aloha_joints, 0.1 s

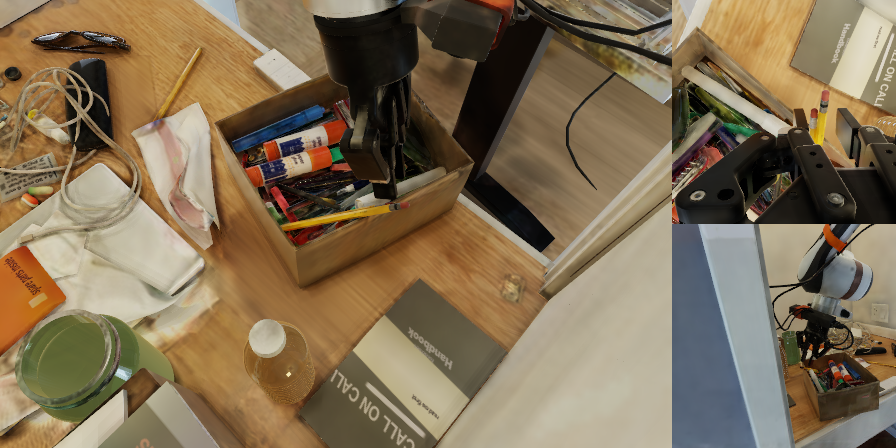R joints 6 24 7 -110 26 140 52, 633 209 162, 8 38 -92, 83 49 27, 28. Camera 835 373 572, -28 -34 -89, -77 64 0
[0.113, 0.421, 0.124, -1.917, 0.455, 2.448, 0.901, 0.32]

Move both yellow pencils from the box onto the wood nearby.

[0.117, 0.459, 0.132, -1.904, 0.455, 2.490, 0.888, 0.32]
